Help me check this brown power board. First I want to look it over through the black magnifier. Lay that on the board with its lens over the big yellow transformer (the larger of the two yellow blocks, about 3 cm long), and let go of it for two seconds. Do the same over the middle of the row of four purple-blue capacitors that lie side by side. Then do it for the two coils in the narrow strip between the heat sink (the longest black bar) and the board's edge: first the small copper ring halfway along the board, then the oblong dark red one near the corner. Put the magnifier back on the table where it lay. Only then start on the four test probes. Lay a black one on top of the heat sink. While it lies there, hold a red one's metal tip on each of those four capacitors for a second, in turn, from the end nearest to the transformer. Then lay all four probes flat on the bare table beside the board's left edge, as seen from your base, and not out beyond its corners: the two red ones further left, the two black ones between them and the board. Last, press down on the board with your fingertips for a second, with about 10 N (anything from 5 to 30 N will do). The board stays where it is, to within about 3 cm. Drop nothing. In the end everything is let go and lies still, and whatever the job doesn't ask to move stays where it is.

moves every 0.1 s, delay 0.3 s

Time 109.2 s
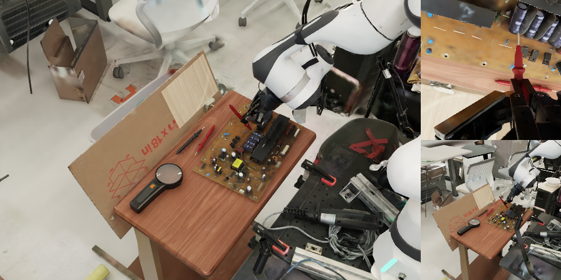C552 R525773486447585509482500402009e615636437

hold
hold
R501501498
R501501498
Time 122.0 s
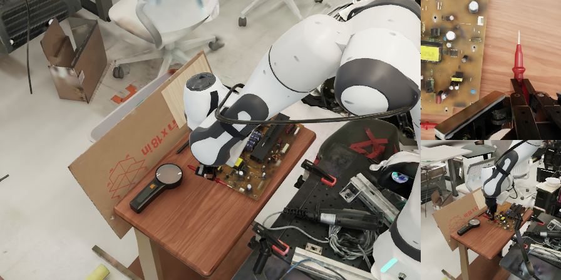C552 R500770429510599494459498409009e565623387

R485512472495507487492
R486520477496506490492
R489528484497506492492
R494526490497505494492
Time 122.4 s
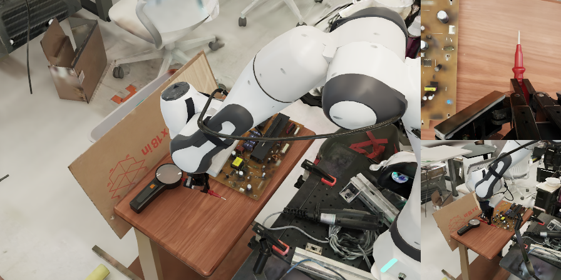C552 R495772420520597488454499411009e560628385

R497527494498505495492
R498525495498505497492
R498522495498505498492
R497519496498504499492
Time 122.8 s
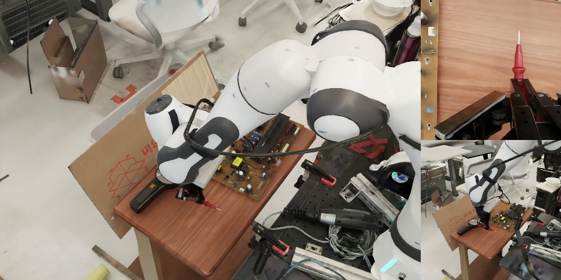C552 R493778416526596487453501412009e554634385

R496517496498504500492
R496513497498504500492
R495512498498504501492
R495512498498504501492
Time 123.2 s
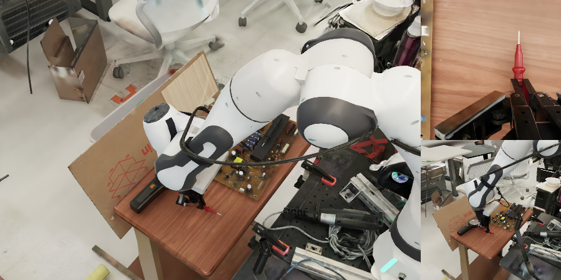C552 R493784415529595486453502412009e551638385

R496512498498504501492
R496513498498504501492
R496514498498504501492
R496512497498504501492
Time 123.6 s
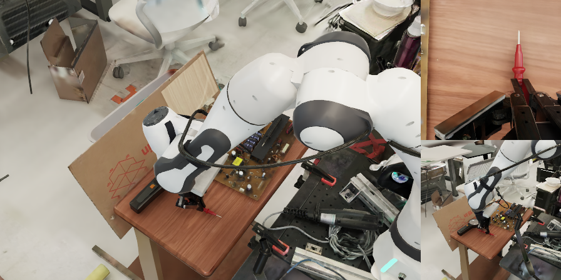C552 R493786415530595486453502412009e550640386

R496510497498504502492
R495507497499504502492
R496505498499504502492
R496504497498504501492
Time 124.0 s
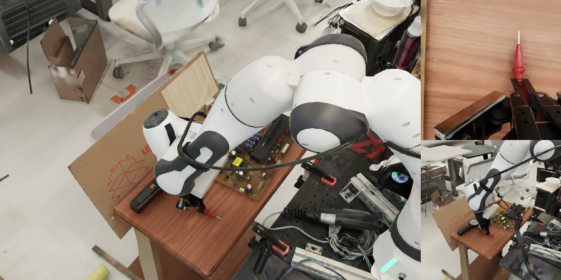C552 R493789415530594486453502412009e549641386

R497504497498504501492
R498504498499503501492
R498503499
R499502500
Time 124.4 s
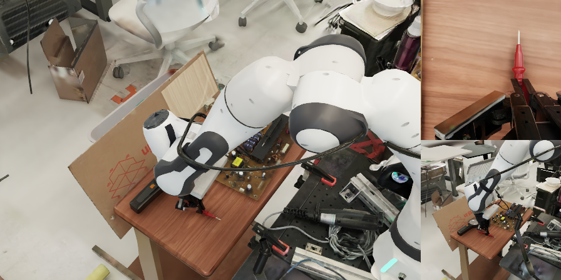C552 R493789415529595485452501413009e549642386

hold
hold
hold
R500501500500500500514
